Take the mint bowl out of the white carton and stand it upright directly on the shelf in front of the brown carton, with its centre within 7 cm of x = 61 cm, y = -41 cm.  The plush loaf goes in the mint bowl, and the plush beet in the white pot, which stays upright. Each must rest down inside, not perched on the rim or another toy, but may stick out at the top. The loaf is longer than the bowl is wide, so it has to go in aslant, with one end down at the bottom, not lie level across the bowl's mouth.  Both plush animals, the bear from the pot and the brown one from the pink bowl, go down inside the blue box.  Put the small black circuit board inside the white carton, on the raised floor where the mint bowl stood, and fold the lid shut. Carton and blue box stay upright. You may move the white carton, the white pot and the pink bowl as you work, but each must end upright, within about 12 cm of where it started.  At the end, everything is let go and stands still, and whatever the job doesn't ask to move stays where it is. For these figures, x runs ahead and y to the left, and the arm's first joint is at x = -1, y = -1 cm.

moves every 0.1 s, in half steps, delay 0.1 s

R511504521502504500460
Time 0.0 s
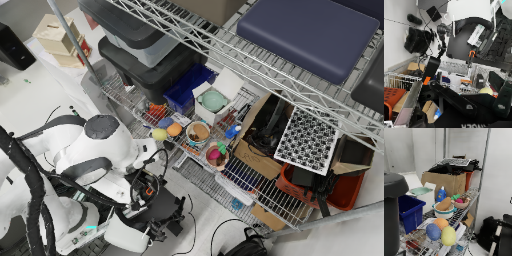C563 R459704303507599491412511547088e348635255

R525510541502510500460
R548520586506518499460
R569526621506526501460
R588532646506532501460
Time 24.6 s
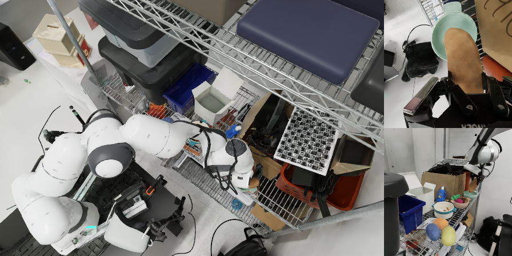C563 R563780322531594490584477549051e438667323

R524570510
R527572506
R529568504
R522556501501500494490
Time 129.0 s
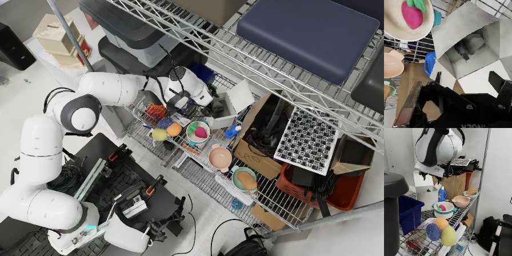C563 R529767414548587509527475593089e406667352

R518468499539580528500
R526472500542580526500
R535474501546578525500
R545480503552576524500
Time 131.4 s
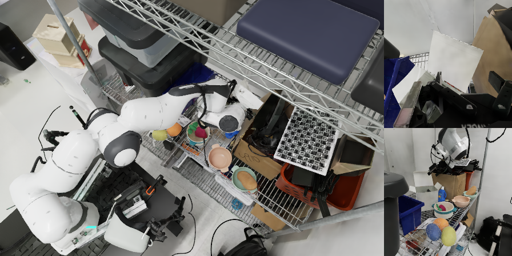C563 R561762416532567567576524439089e437680335

R521494503508502501500
R516498501506502501500
R512500500
R505500503
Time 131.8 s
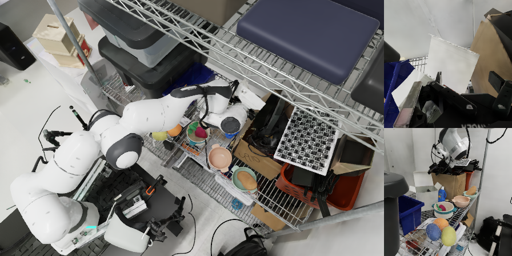C563 R563761415533565568575526439089e438682334

R499500504
R497500505
R496498503
hold
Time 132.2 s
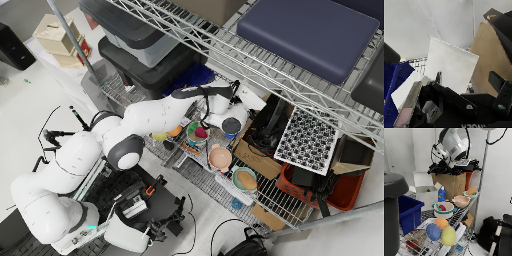C563 R564761416533564569575527440089e439683334

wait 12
R506510511502502498500
R512520526503502495500
R519530542507502493500
R529536554509502491500
R533540558510504488500
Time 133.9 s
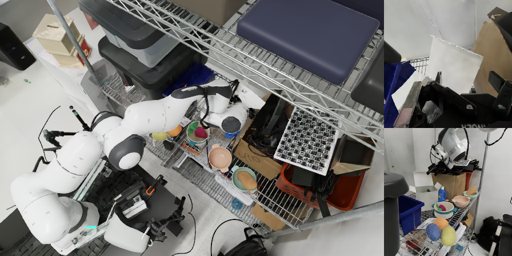C563 R563763419532564570576527441089e439686334

R539538557512506486500
R530524550512508488500
R521508543511508490500
R519496529509508493500
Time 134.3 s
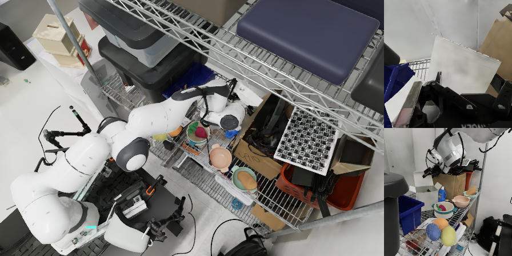C563 R564768427533562571577526442089e440696336

R517488520507506493500
R510484511505506495500
R503484506503504495500
R488478498502502498500
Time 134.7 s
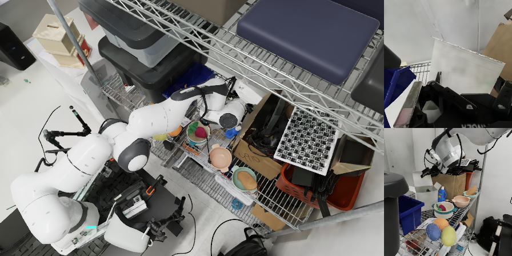C563 R564768429534560572577526442089e440699336

R470468492500498498500
R445462482496494499500
R421458476492490499500
R396468468483486497500
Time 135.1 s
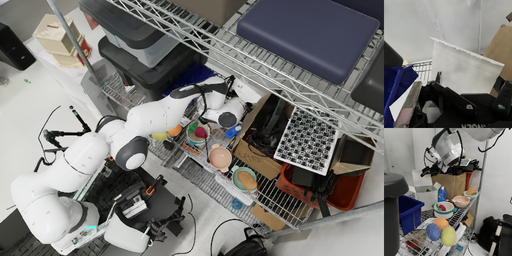C563 R562765429533561572578525443089e439692337

R379482462477480495500
R390474473473482494500
R411464486471484494500
R416468491471488494500
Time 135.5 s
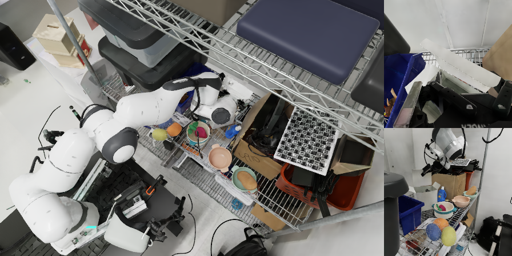C563 R549761427528567569583519448089e433677337

R416478491473494494500
R410504480473496496500
R406524468471494494500
R411544461469492495500
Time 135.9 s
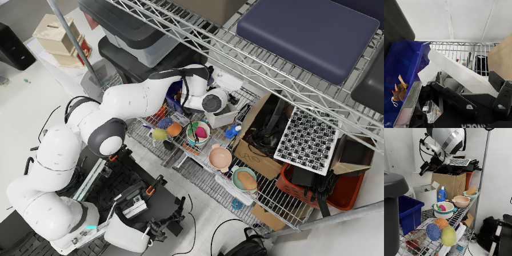C563 R538758427525575562587511451089e426668339

R417554460467490493500
R432564464467490493500
R443568470467488493500
R455566473470488492500
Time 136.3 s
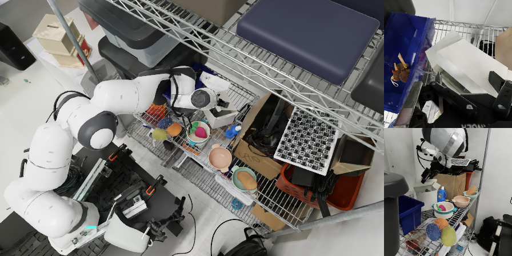C563 R526768423522583550589503455089e420664341

R466564475474490492500e476514528
R480556479479492493500e482520527
R489552483481492493500
R496542490485492494500
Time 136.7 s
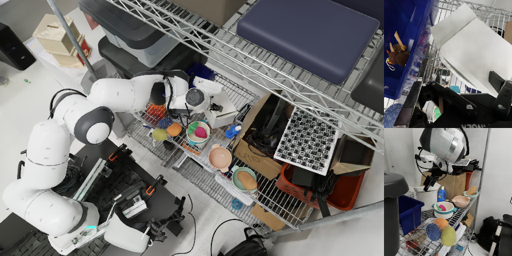C563 R520777420520589541592498460089e416665344

R499536496487494496500
R504522499491496495500
R505512503495496495500
R507506507497496496500
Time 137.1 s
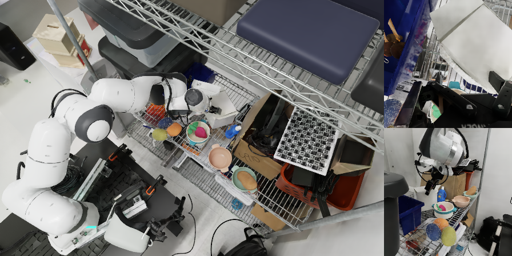C563 R518781418520591537592495462089e416667346

R507504507
R507502509
R507504509
R507502509
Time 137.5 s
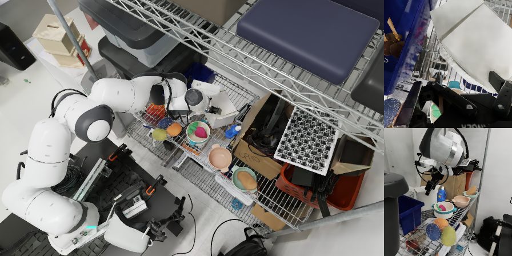C563 R518781418520591537593494463089e415667346

R505502509
R505502507
R505502503
hold
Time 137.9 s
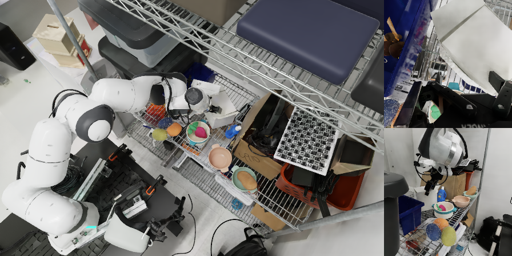C563 R519782419521591536593493464089e416668347

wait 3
R498480490
R494458485
R483424468
R469394454
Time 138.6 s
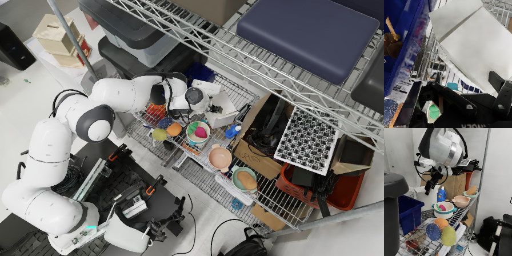C563 R520780418522591536593492464089e415667346

R446382438
R424384427
R416404426501500508500
R416422430502500510500
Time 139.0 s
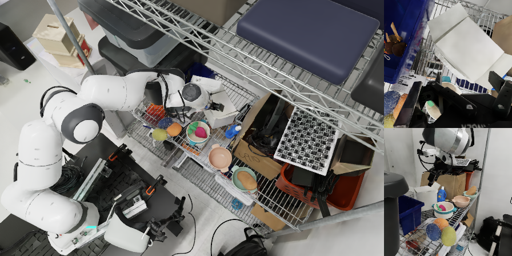C563 R520766413525590536592489464089e411657342

R427446445502500510500
R439464457501500508500
R449480470501500508500
R458488478499500506500
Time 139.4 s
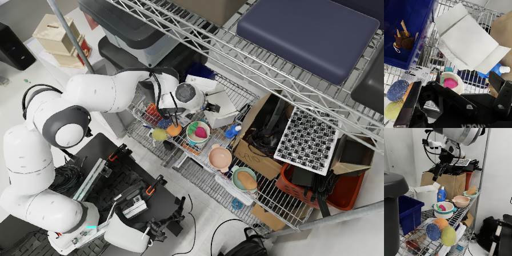C563 R514758407524590536593490464089e406648336

R465492483
R470492487
R472490488
R474488488
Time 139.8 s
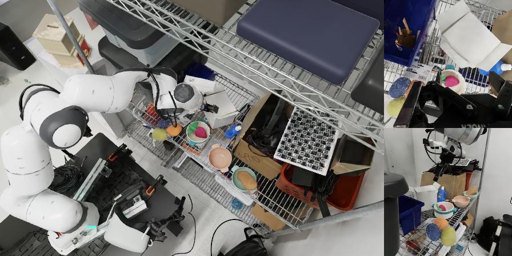C563 R513758406523591535593491464089e405647335

R478488489
R483490493
R489494494
R493498497
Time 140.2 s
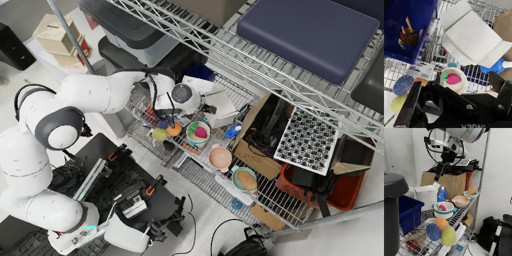C563 R510757404522591536593492463089e404645334

hold
R500504502
R503504504
R505502503
